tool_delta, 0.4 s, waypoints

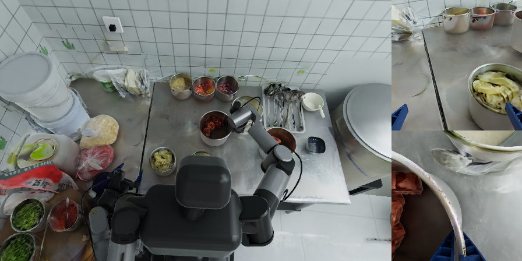R 203 1187 613, -6 97 24, 92 14 -36, 5. L -320 1107 358, 31 30 90, 94 2 -33, 101. Camera 1311, 0 89 46, 100 0 0

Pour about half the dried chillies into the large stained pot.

R500502504500500500495
